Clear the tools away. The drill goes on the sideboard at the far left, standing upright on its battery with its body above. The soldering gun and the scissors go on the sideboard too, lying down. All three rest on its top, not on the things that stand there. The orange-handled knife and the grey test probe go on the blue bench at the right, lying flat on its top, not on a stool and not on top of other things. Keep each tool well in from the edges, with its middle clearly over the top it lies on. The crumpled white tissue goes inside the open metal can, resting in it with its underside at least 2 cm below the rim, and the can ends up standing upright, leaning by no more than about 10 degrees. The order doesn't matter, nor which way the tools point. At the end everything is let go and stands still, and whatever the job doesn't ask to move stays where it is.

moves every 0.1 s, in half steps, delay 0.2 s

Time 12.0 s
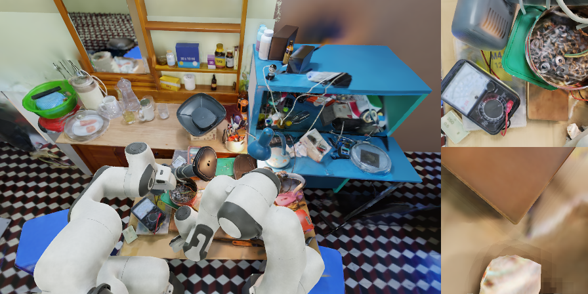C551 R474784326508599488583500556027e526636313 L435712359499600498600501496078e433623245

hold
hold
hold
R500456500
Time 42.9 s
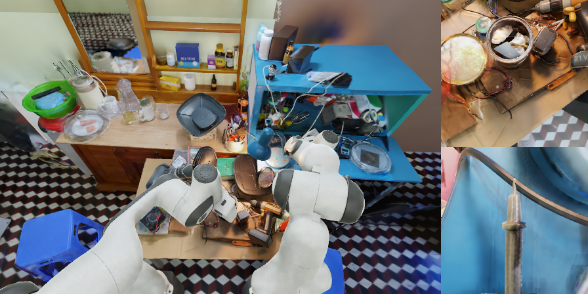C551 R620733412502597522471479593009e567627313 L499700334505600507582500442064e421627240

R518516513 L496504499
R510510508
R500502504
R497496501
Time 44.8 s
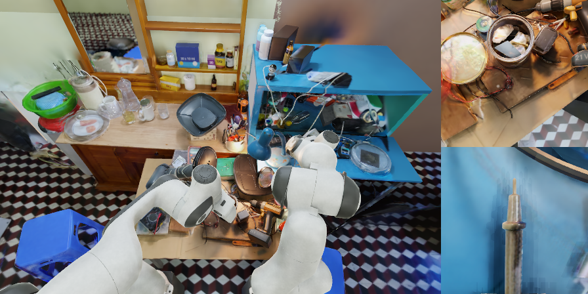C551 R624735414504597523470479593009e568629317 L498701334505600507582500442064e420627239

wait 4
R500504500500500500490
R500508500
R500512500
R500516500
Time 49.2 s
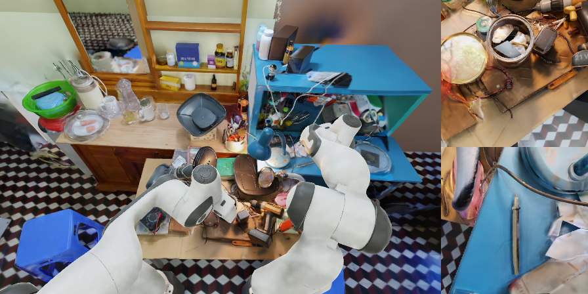C551 R628705407503598522470480593023e572620296 L498701334505600507582500442064e420627239

hold
hold
hold
hold
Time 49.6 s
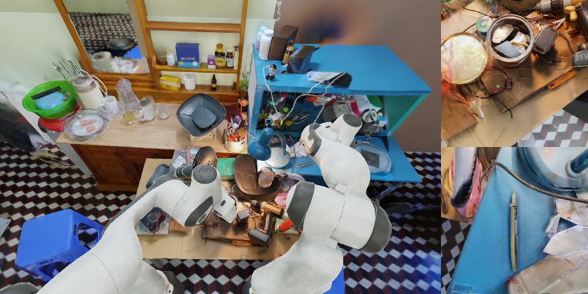C551 R628705408504597522470480593023e572620296 L498701334505600507582500442064e420627239

R504498495500502500500e501500496
R520492480499510502500e505498487
R544486457499522504500e512494475
R573478427498536506500e518492458
R596470393497548507500e524488436
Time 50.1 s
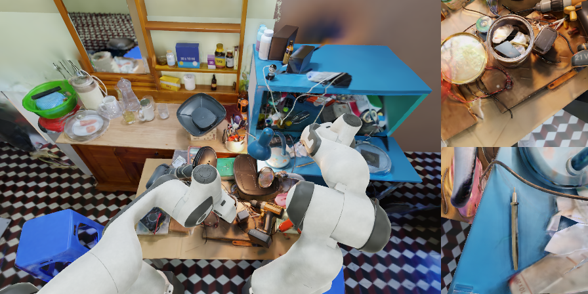C551 R630705407505598521474481595023e572620296 L498701334505600507582500442064e420627239

R611460360498560512500e526486414
R613456333499570515500e526484392
R609458308501578515500e524486374
R600466288501584515500e519488360
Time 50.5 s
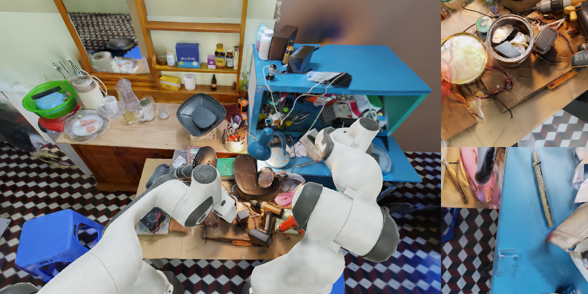C551 R649702391509598515504484599023e575619290 L498701334505600507582500442064e420627239

R587476272502588518500e511494352
R569486263504592519500e503500347
R553494261504592517500e493506345
R534500265504592517500e484512346
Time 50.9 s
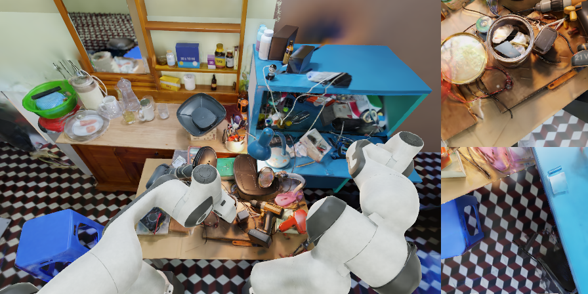C551 R669697359510599507550489586023e578618276 L498701334505600507582500442064e420627239

R518508274505590515500e475518351
R501514289506586513500e469522358
R486518306506578511500e463526368
R476522328506570511500e459530377
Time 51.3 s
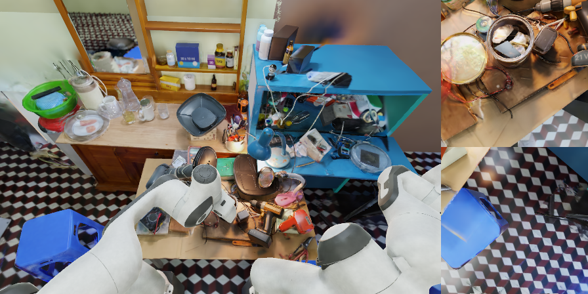C551 R680697322507600499586494550023e577619260 L498701334505600507582500442064e420627239

R468522355507562509500e458530390
R463522383508552507500e459530405
R462520415507538505500e463526422
R464516450507524505500e470522439
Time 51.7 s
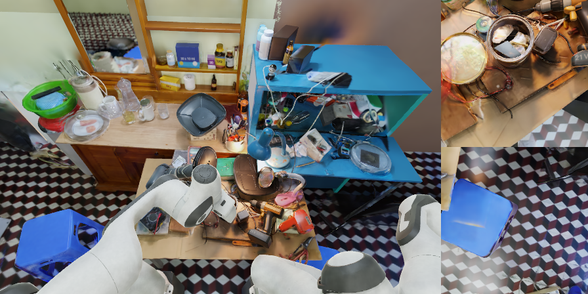C551 R680699296502600496599498515023e573622248 L498701334505600507582500442064e420627239

R467510479507510503500e477518455
R471508498508502501500
R474506505506498500500
R474506505506496500500
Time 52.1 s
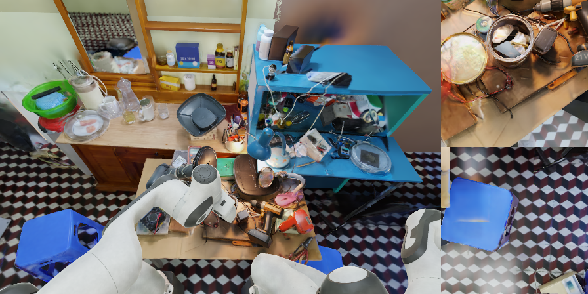C551 R679701289500600497600500503023e571623243 L498701334505600507582500442064e420627239

R474506505506496500500
R474506505506496500500
R476504506506496500500
R481500504506498500500
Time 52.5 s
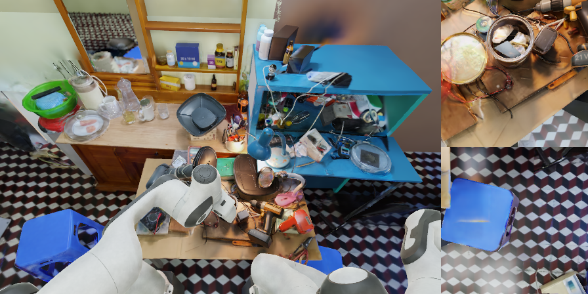C551 R678701289500600497600500504023e571624242 L498701334505600507582500442064e420627239

R491498501
R496496499
hold
hold
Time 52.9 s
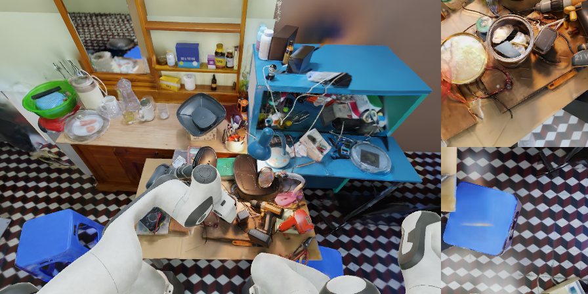C551 R675701289500600500600500505023e569625239 L498701334505600507582500442064e420627239

R504502501
R504502501
R504502500
R504502500
R504502500
R504502500
R504502500
R504502500
R504502500
R504502500
R504500500
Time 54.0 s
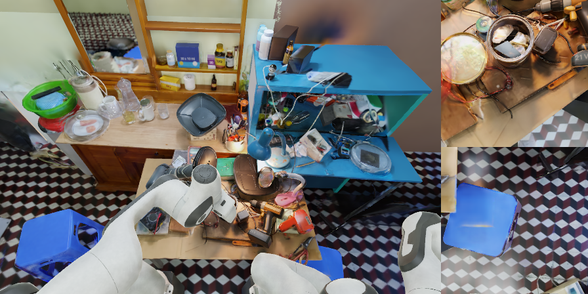C551 R675701289500600500600500505023e569625238 L498701334505600507582500442064e420627239

R504498500
R504498500
R504496500
R504496501
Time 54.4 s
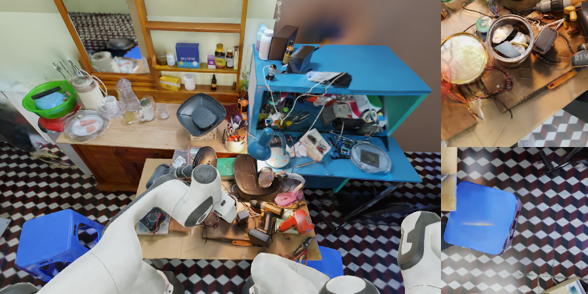C551 R675702289500600499600500505023e569625239 L498701334505600507582500442064e420627239

hold
hold
hold
hold
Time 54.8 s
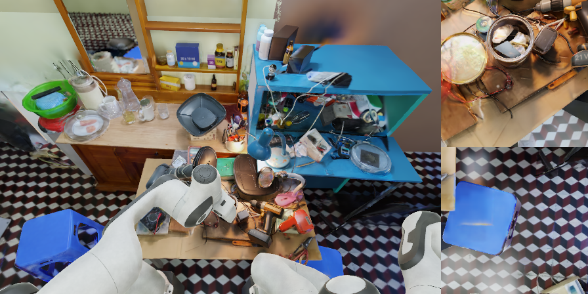C551 R676701289500600499600500504023e569625239 L498701334505600507582500442064e420627240

L507498503500502500500e500496506
L525496507501506496500e502488524
L554494516501512492500e503474553
L589496525501518487500e511458590
L625504531498522484500e523446631
L659518537496526483500e544438665
L683536542498528484500e572442688
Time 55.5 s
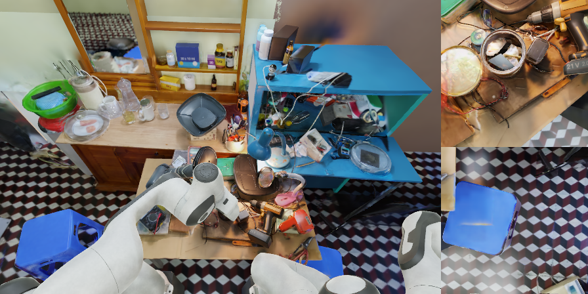C551 R676701289500600499600500504023e569625239 L506698337512599510578497437064e421624246

L701558545501528487500e604454698
L713580543502528490500e635472695
L720600535505526493500e661494679
L720618524510526495500e681518655
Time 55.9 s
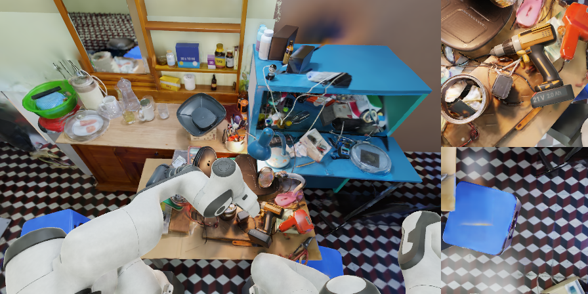C551 R676701289500600499600500505023e569625239 L531701342524597507567489427064e430618267

L712630510515524495500e690540624
L700638497519524496500e690556592
L682636484520522497500e680568562
L659628475522520498500e665574533
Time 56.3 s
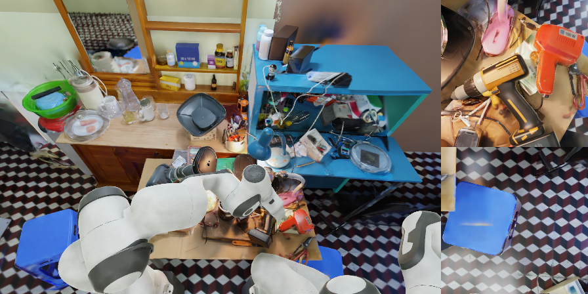C551 R676701289500600499600500504023e569625239 L560718345530595508556489418064e452620286

L635612470522518498500e641572513
L607590472520516499500e611562502
L575560477515512499500e576546497
L548532486511506500500e545528496
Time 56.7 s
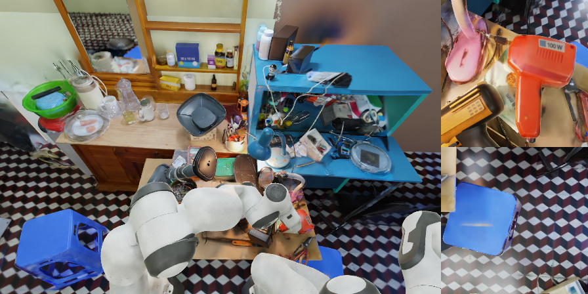C551 R676701289500600499600500504023e569625239 L580735341532594514547496412064e472629292

L529514492507502498500
L518504492
L513502488
L512506485
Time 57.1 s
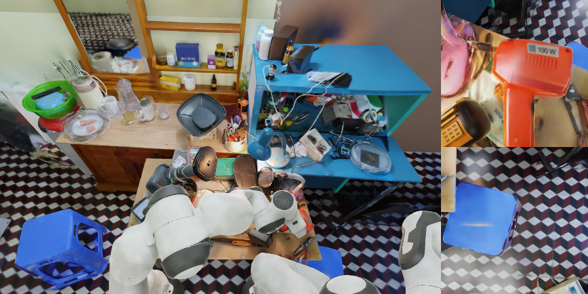C551 R676701289500600499600500504023e569625239 L584739341533593515545498411064e479632293

L512506485
L510508485
L509508488
L504508495
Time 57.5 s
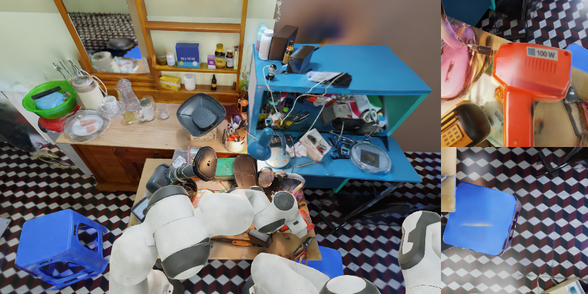C551 R676701289500600499600500504023e569625239 L585738340533593516545499411064e479633293

L502506501
L500502504
L500498504
hold
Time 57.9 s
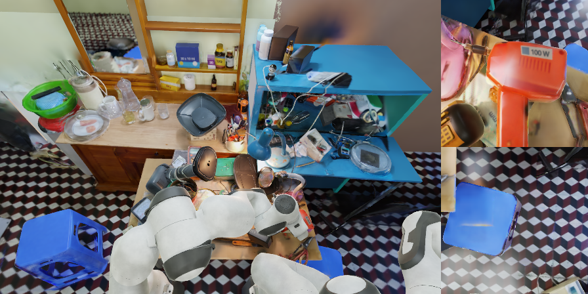C551 R676701289500600499600500504023e569625239 L586740339533593517545500411064e480633292

hold
hold
hold
hold
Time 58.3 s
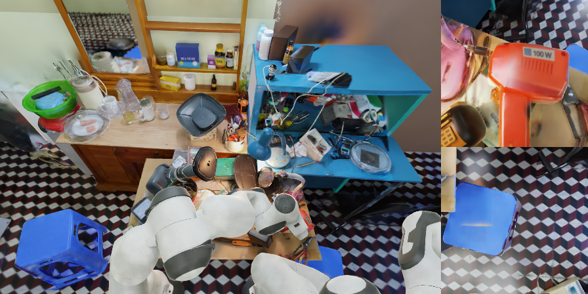C551 R676701289500600499600500504023e569625239 L586739339534593517545500411064e481634292

hold
L511528500505496504495
L523554502512490509495
L535580503517486511495
L536572501514490509500
L540578507512492507500
L537572514509494504500
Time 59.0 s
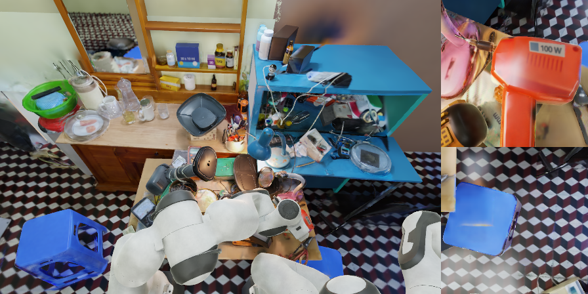C551 R676701289500600499600500504023e569625239 L588747339528593524550507414056e486638290

L532566523509494504500
L524552522508496501500
L520542520506496500500
L517534517
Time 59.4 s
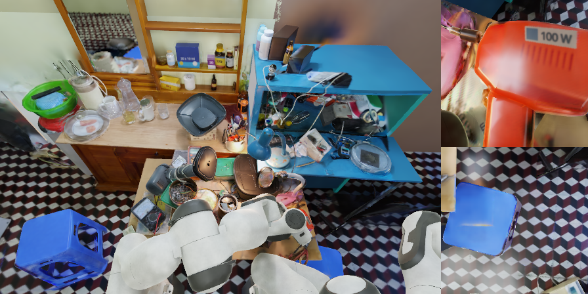C551 R676701289500600499600500505023e569625239 L592758340525593528552512415056e494645288

L516530515
L514526514
L512522513
L510520512
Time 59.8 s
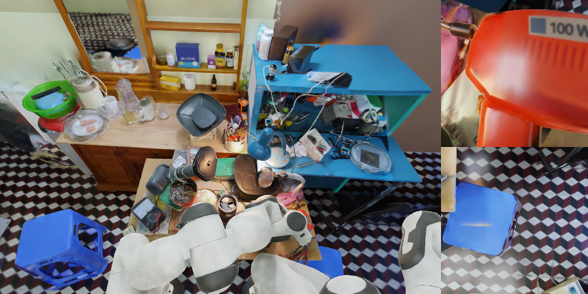C551 R676701289500600499600500505023e569625239 L594763342524592530552514416056e498650288

L510520514
L510520514
L507518515
L506512513
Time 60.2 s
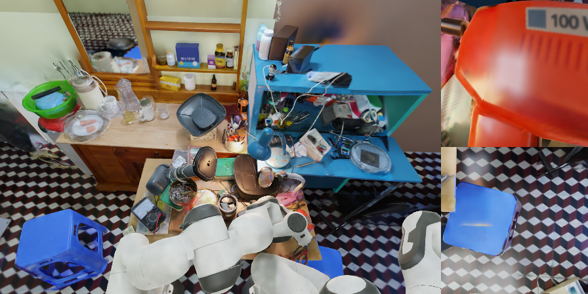C551 R676701289500600499600500505023e569625239 L595765342524592531552515416056e499652288

L504508512
L505504510
L503502510
L503500510
